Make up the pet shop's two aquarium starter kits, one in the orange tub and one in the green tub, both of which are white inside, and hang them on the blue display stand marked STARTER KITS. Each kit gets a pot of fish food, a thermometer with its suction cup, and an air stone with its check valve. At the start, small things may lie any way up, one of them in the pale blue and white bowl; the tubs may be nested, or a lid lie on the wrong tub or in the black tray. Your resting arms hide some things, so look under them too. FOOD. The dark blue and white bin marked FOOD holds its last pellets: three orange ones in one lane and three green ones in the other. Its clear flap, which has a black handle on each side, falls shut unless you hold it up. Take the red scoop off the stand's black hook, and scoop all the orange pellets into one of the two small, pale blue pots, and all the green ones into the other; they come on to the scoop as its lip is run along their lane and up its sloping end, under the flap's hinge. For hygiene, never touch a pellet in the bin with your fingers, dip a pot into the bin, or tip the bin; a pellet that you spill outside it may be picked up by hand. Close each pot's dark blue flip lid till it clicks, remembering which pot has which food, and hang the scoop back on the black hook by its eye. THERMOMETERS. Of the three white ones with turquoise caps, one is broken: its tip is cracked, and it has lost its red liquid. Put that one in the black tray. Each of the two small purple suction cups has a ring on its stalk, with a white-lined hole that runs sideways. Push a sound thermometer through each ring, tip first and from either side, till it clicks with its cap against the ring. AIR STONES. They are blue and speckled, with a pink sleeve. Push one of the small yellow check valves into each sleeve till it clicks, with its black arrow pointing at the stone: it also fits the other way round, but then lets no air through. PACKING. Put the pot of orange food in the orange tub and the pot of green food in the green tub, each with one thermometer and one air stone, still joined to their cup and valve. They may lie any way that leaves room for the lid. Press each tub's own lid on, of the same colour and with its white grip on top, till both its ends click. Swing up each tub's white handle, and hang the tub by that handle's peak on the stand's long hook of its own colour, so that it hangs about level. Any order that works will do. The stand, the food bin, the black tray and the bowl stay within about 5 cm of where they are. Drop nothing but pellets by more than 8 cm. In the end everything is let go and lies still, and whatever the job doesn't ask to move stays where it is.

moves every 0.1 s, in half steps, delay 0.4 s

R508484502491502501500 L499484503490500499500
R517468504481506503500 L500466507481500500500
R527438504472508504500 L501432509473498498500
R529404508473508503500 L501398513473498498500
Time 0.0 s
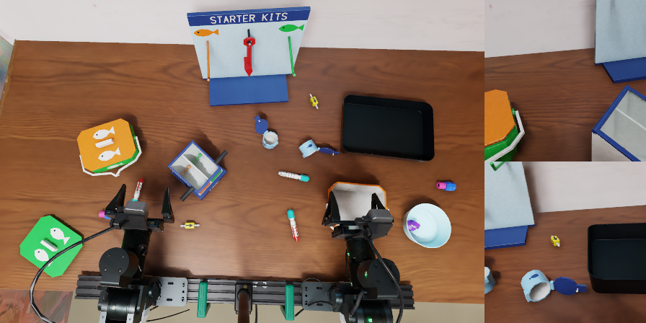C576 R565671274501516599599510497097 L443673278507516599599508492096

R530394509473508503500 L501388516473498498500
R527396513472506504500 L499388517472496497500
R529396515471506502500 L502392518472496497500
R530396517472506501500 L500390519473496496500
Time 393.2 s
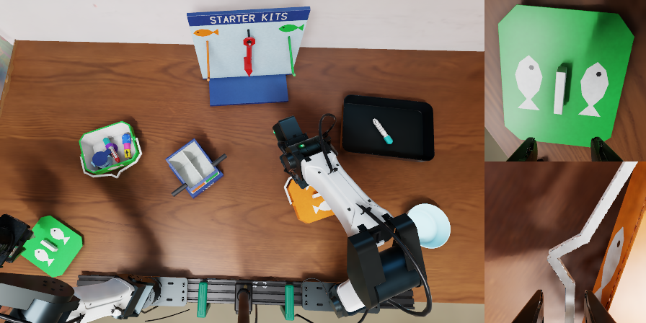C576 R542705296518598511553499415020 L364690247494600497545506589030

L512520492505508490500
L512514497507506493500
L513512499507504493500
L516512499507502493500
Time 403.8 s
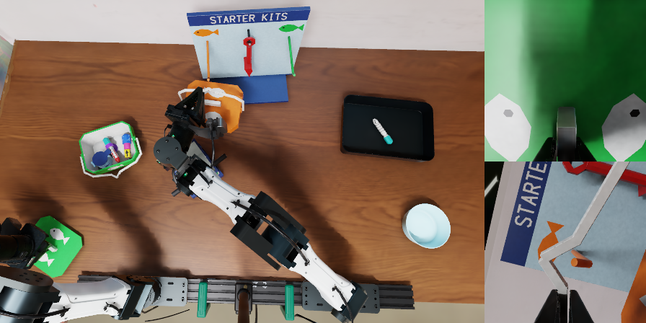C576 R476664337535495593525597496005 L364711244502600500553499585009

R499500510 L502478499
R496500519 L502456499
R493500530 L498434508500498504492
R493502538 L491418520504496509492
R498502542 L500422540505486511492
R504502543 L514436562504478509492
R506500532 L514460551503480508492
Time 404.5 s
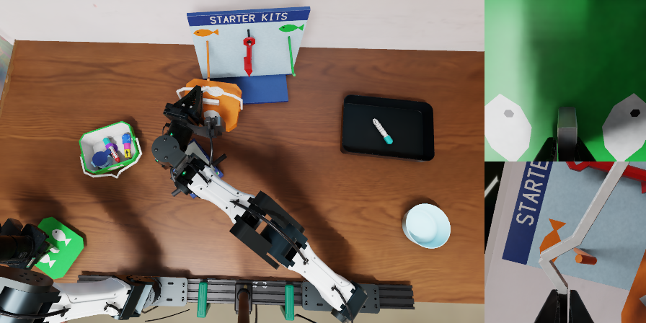C576 R475663338535495593524597496005 L366710243506600498552498585008

R506500527 L517466553502474506492
R503498527 L523464559502470506492
R502500529 L529458574503466508492
R505500526 L520464556503472508492
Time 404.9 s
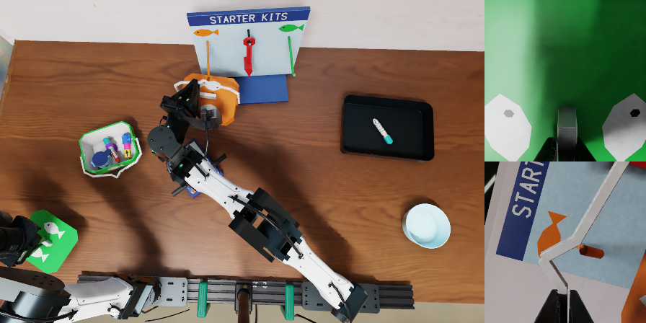C576 R473664343536495593526596495005 L368699249504600499549499587008

R505502523 L518466555503468508492
R506500520 L524466560504466507492
R504500521 L531464575504464507492
R505500518 L524472560503468505492
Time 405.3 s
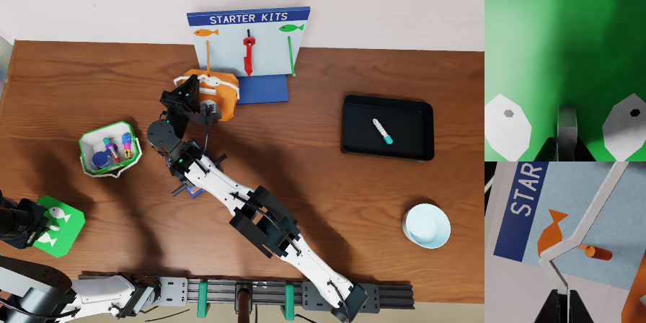C576 R473664346536495593526597495005 L372696257504600498541500591008

R506502517 L524476560502466503492
R507506515 L529482564501464502492
R506506513 L534486576501462502492
R506510513 L537494576498460501492
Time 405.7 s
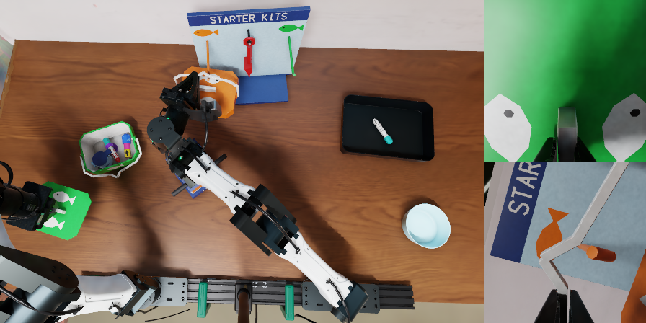C576 R473664348535495593526597495005 L378691269502600500528500596008

R508512512 L539498575497458499492
R508514512 L537498576497458499492
R508512512 L528500558497464499492
R509514511 L528504558498464501492
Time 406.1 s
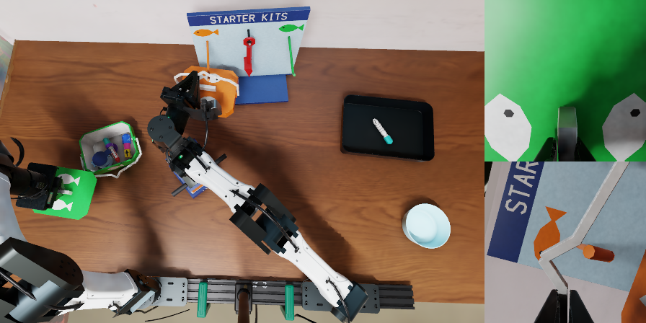C576 R473665349535495593526597495005 L383687280501600502515498599008

R508516509503500505497 L531506563498462501492
R506522510 L539508575498462501492
R505520508 L528508555497468499492
R505522508 L527510554497468499492
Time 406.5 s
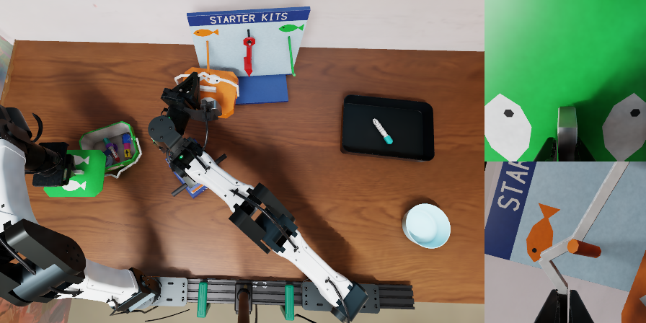C576 R473667349535495593526596495005 L389685291501600501499499600008

R503522505 L525512553497468499492
R503522505 L526514555498472501492
R500522504 L526518545497474499492
R500520504 L521520536497478499492
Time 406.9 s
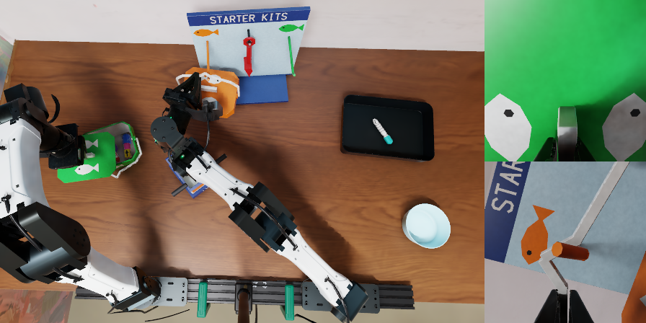C576 R473668350536495593525597496005 L395685301501600502486498599008

R500520504 L513518525497482499492
R502518503 L510524515496488500492
R502516503 L505528508497492502492
R499516503 L503530508498494501492
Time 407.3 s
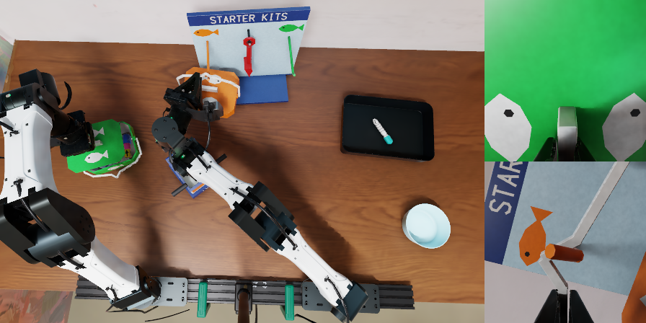C576 R474669350536494593524597496005 L399686310501600502473498596008

R498514501 L503528505
R498514501 L505534497493498500492
R498514501 L506540491492498498492
R498514501 L506544491492498498492
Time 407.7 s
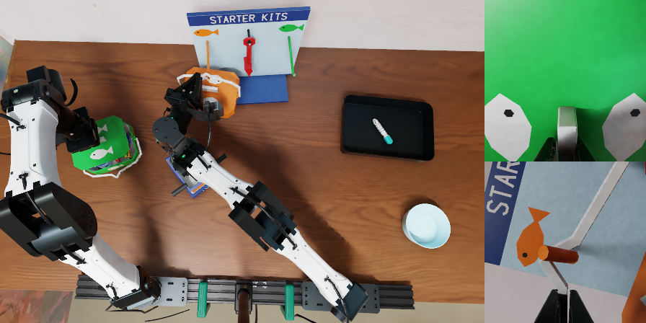C576 R474669350536494593524597497005 L401688312501600503467498594008

R498514501 L506544491490500499492
R498514501 L506538491490500499492
R498512501 L506534491492500498492
R498512501 L506530491493500500492
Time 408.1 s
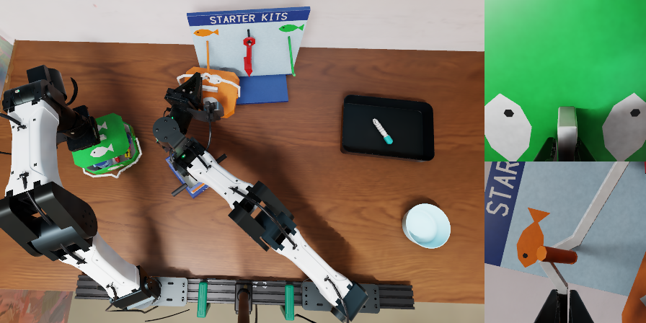C576 R474669350536494593523597497005 L400689313500600504466496594008

R497510499 L506528491493500500492
R497508499 L506526491493500500492
R498506501 L505524492493500500492
R497504499 L506520494493500500492
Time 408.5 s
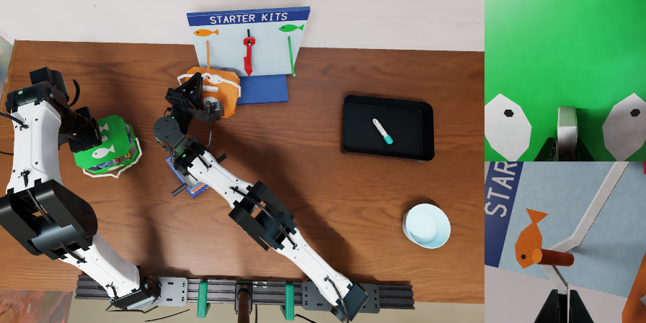C576 R474670351536494593523597497005 L400691313500600504466497594008

R497504499 L502516496
R497504499 L501508497
R497504499 L499502498
R497504499 L497500499
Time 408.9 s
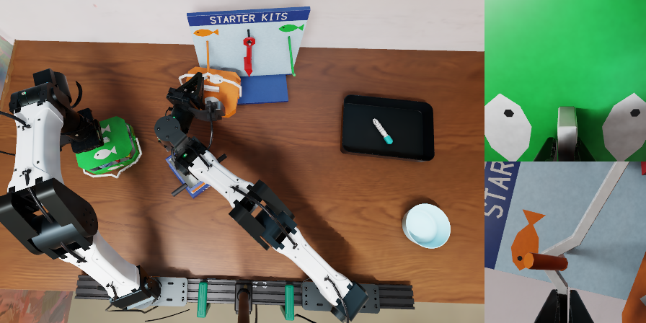C576 R475670351536494593523597497005 L401692313501600502467498594009

hold
hold
hold
hold
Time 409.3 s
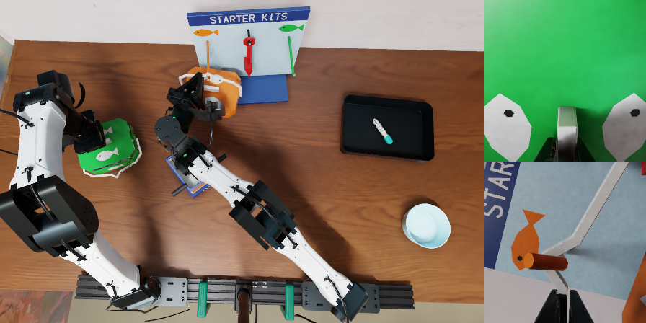C576 R475670351536494593523597497005 L402694312501600500466500594009

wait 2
R500502500499498498514 L499504498
R500500500499498498514 L499510498502498499492
R500500500500500500510 L501516497
R508486497 L500518496
R508482490502506503500 L501518494
R507478481503506505500 L501518494499498498492
R502480466503506505500 L502518492
R497480454500508504500 L502520489496498498492
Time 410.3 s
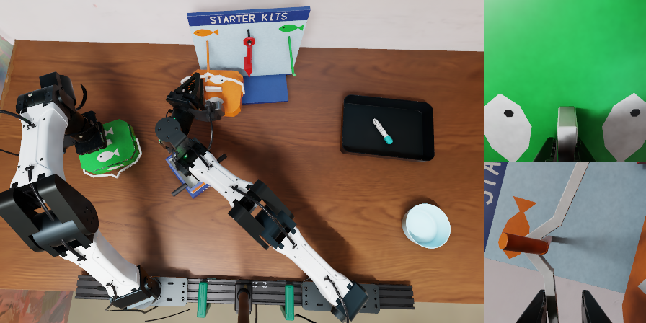C576 R473673352533495594526597496017 L401696312501600500466500594009

R491474437499508503500 L503526486493498497492
R489460424503510505500 L505526485491500497492
R489458419503512505500 L504530483490500495492
R497450428503514505500 L505536482488500496492
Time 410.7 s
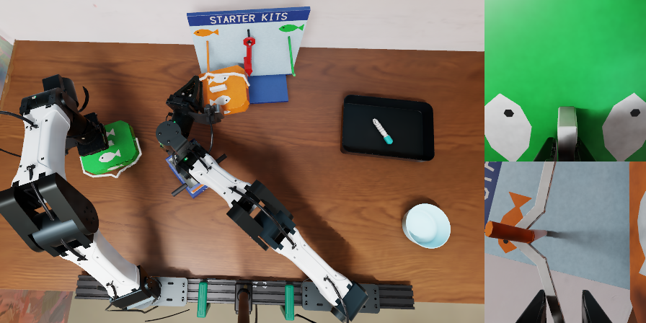C576 R472675350532495595526597497018 L401699312501600501466500594009

R511440439502516506500 L506544480487500494492
R512446438499514506500 L508550476484500494492
R539446442493514507500 L509556473483500492492
R564446447487514509500 L509562470481500493492
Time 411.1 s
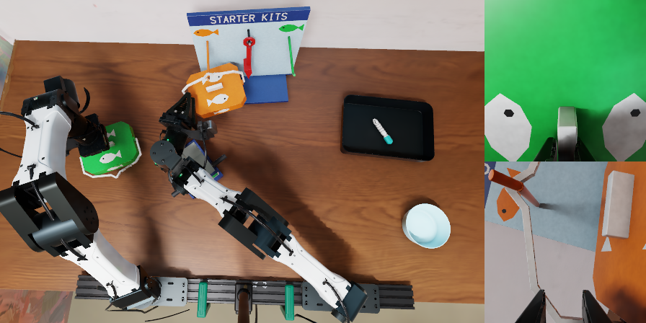C576 R467679341528495596527596497018 L402699312501600501466500594009

R591444456483516514500 L511566469480500491492
R603446465485516521500 L510570467479500492492
R595438475495514529500 L512572466477500491492
R592420488499512536500 L512572466477500491492
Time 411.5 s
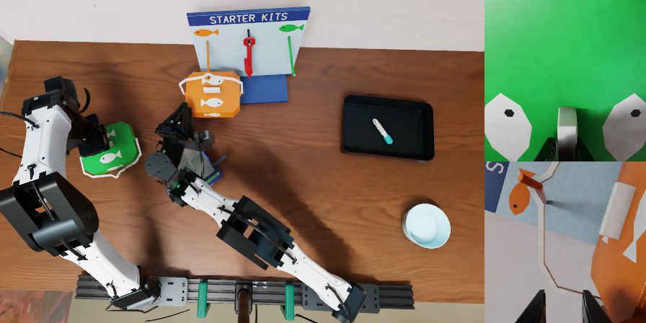C576 R466677332527499596531595492018 L401699312501600500466500594009

R600412500496512534500 L512572466477500491492
R605412504494512532500 L510570467477500491492
R602418508494510532500 L510570467477500491492
R599428506491508527500 L510570467477500491492
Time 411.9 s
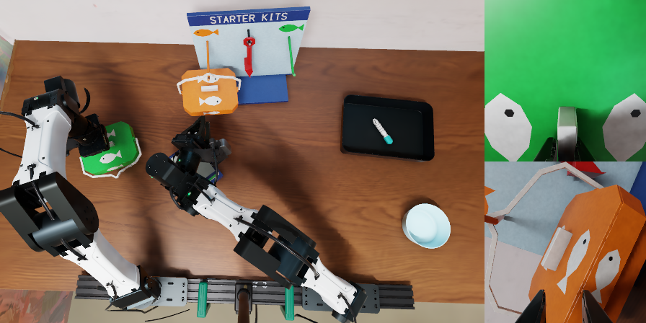C576 R478681325529516594538589474018 L401699312501600500466500594009

R599436506489506524500 L510572467477500491492
R575436506497506521500 L510572467477500491492
R577438505497506518500 L510570467477500491492
R584444501493504514500 L510570467477500491492
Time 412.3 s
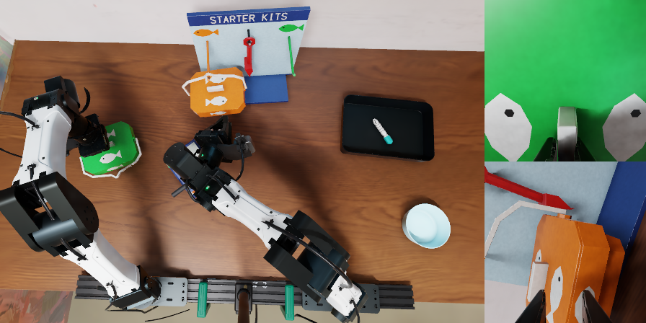C576 R493679324531530590533586460018 L401699312501600500466500594009

R596446502489504512500 L510570467477500491492
R600444505490504511500 L510572467477500491492
R596446502490504511500 L510570467477500491492
R595454501488502508500 L510570467477500491492
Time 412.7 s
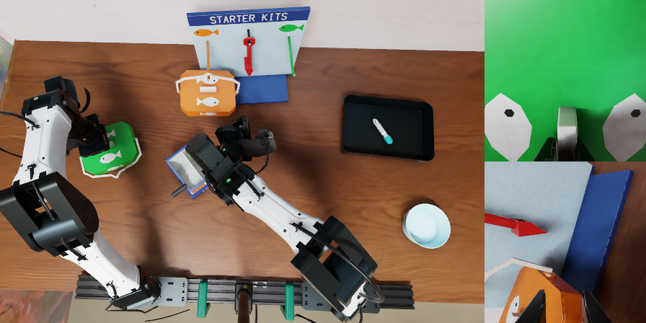C576 R504679324529542586529582451018 L401699312501600500466500594009

R573452503494500506500 L510570467477500491492
R574452500493498504500 L510572467477500491492
R581456496489498502500 L510570467480500491492
R594456494488500503500 L510570467477500491492
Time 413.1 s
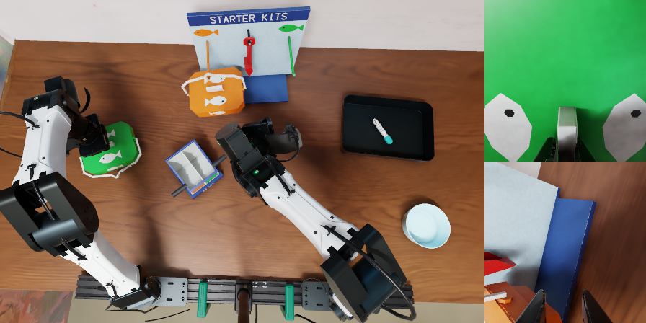C576 R520681323529557577525573437018 L401699312501600500466500594009

R596456493488498503500 L512572466477500491492
R593458490488496503500 L510570467477500491492
R587460492487496501500 L510570467477500491492
R588462489486494500500 L510570467479500490492
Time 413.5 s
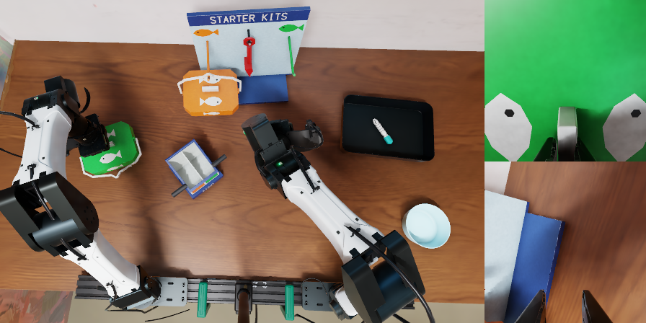C576 R530683322527566570524565428018 L401699312501600500466500594009

R586460490486494500500 L510570467479500490492
R582450495488494500500 L512572466477500491492
R581442496489492502500 L512572466477500491492
R575434502491492501500 L510570467477500491492
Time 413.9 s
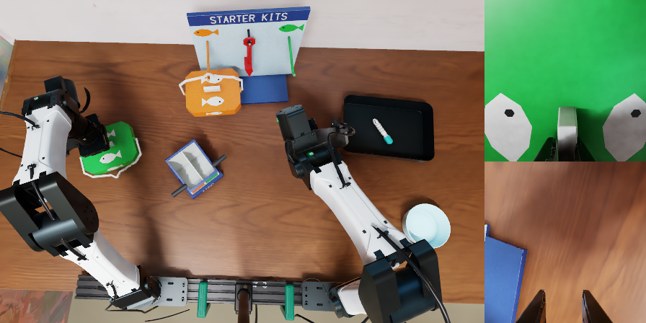C576 R547687318526580555523550416018 L401699312501600500466500594009

R561436506497492499500 L510570467479500490492
R551438510499492498500 L510572467479500490492
R546444506498494497500 L512570466477500491492
R546448509497494495500 L512570466477500491492
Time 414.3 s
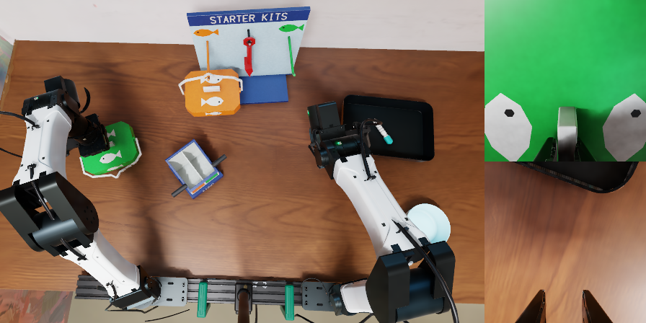C576 R558691312523589539523534409018 L401699312501600500466500594009

R543456511498496494500 L510570467479500490492
R532458517505496492500 L510570467479500490492
R530456517502498492500 L510572467477500491492
R530452514496498493500 L512572466477500491492
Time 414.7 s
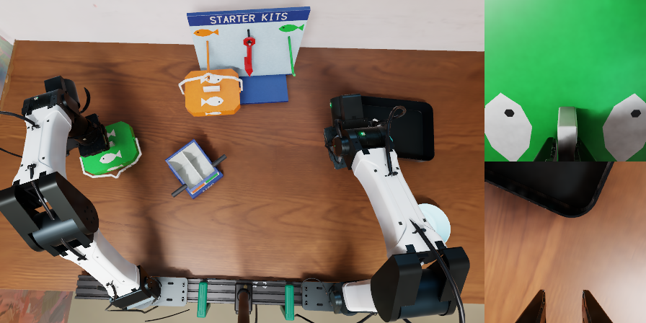C576 R565688309519594528524523406018 L401699312501600500466500594009

R536452515493498493500 L510570467479500490492
R535452518496498493500 L510570467479500490492
R529452519494496494500 L512570466479500490492
R525450520491496494500 L512570466479500490492
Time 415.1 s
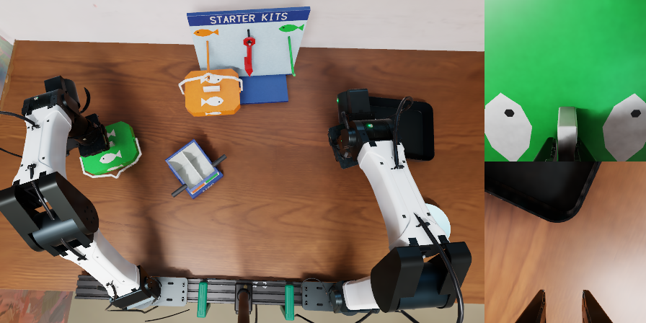C576 R568688307518596520527515405018 L401699312501600500466500594009

R523454525500496493500 L512570466477500491492
R523460528509498492500 L512572466477500491492
R524462523513500491500 L510570467479500490492
R525462520513500491500 L510570467479500490492
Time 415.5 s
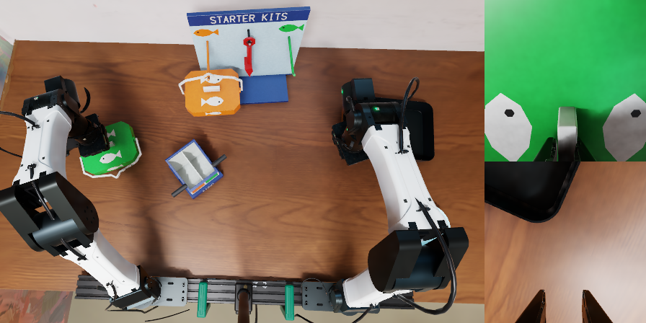C576 R570686305517599504528499404018 L401699312501600500466500594009

R525464517513500491500 L512570466479500490492
R525464517513500491500 L512570466479500490492
R523468514511500491500 L512572466477500491492
R518472510511500491500 L512572466479500490492
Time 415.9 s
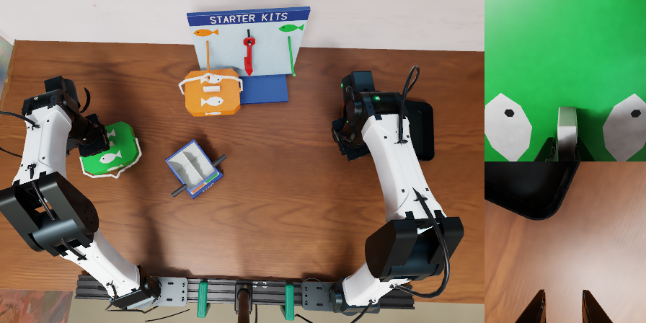C576 R569685306516599500529496404018 L401699312501600500466500594009

R513478506507500493500 L512570466479500490492
R507482500505500497500 L512572466477500491492
R504484500 L512570466477500491492
R501488502 L510570467479500490492
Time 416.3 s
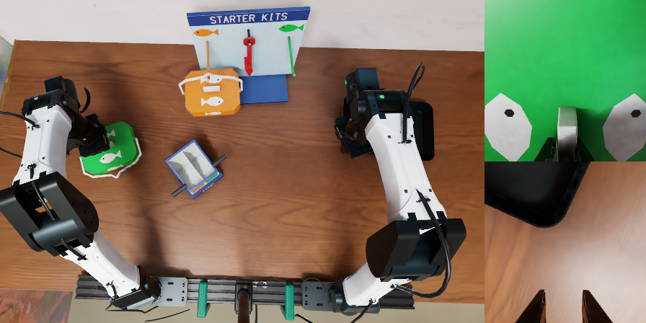C576 R571683308517599503529497404018 L401699312501600500466500594009

R498494501 L510572467479500490492
L512570466479500490492
L512570466479500490492
L512570466479500490492
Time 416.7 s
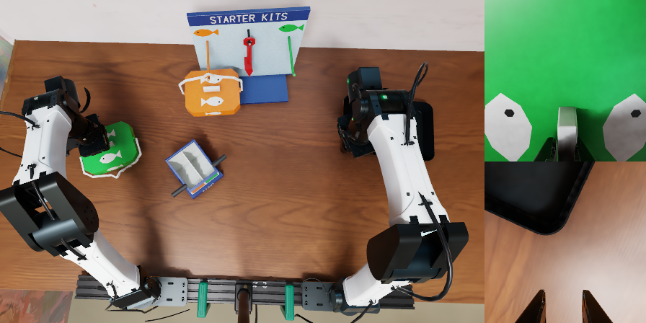C576 R572681308520598505529499404018 L401699312501600500466500594009

L509558473483500492492
L508546479487500494492
L506536484490500495492
L504524488493500497492
L501512494496500498492
L500500500500500500492
L502482496500502500492
L503462493500504500492
L513440482500516500492
L522422474503526501492
L529408467509538503492
L536396463517548504492
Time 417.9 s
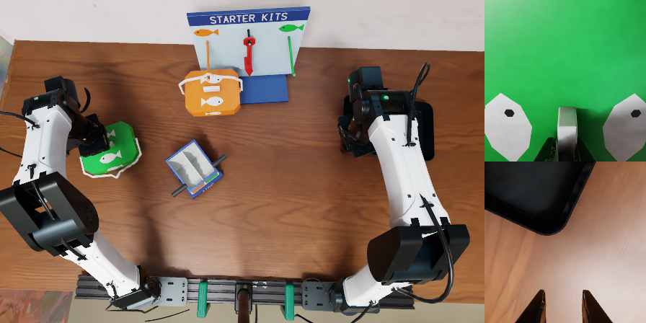C576 R573680308520598505529499404018 L402699312501600499466501594009

L541396450514554503492
L544404446511558502492
L548420448510560501492
L550428452510562501492
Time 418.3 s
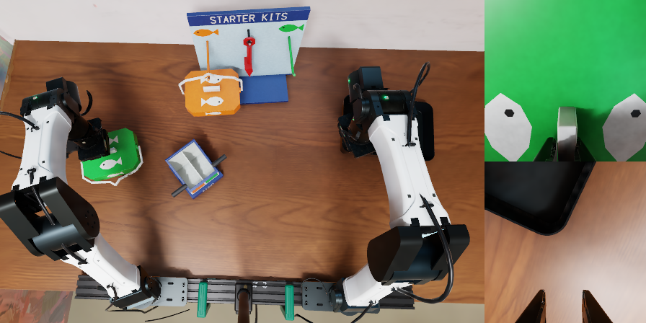C576 R573680308520598505529499404018 L405694306503600494476506597009

L549432454510560501492
L548436457510558501492
L550438459510558501492
L551442458510560501492
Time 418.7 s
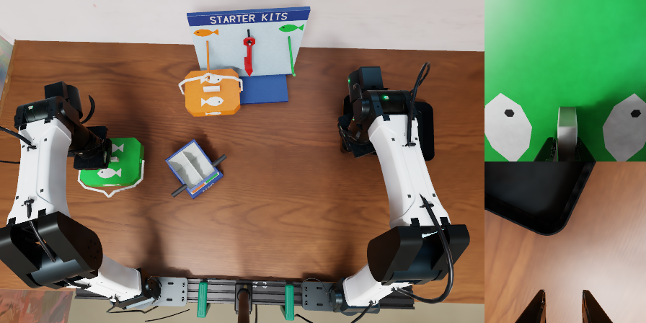C576 R573680308520598505529499404018 L413683297502600495502505600009

L554446458510560501492
L554448458510560501492
L554450458509560499492
L555454460509560499492
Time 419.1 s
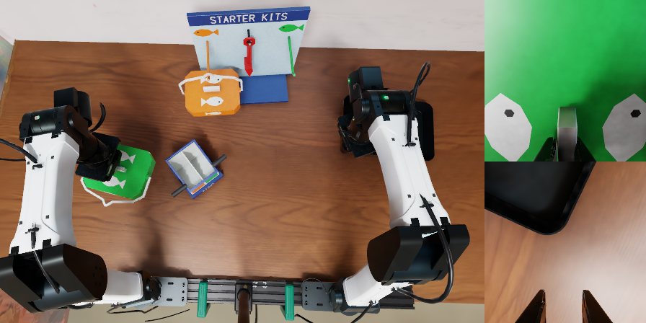C576 R572681308520598505529499404018 L421676291502600495529504596009

L554458463509560499492
L556462464509558499492
L554464465509556499492
L552466467509554499492
